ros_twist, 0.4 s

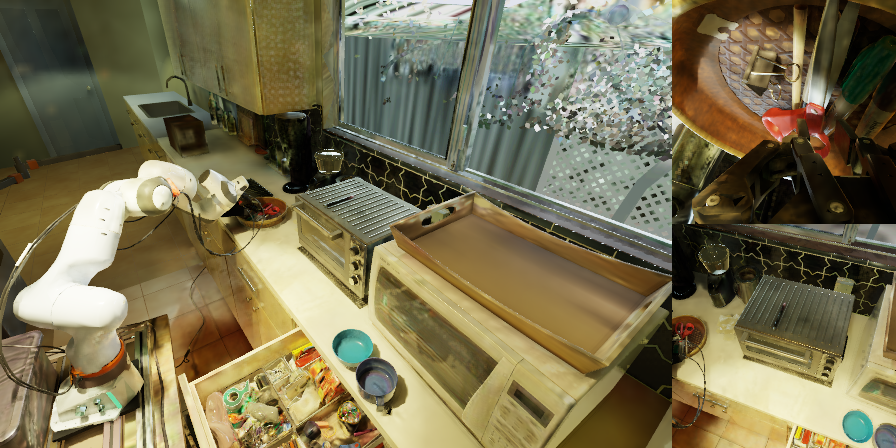R 616 605 47, 63 25 -73, -61 75 -26, 30. Camera 301 -810 822, 40 76 -52, 89 -46 0

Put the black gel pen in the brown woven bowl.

twist: {linear: {x: 0.017, y: -0.044, z: 0.153}, angular: {x: 0.01, y: 0.05, z: -0.05}}
gripper: {position: 0.040}
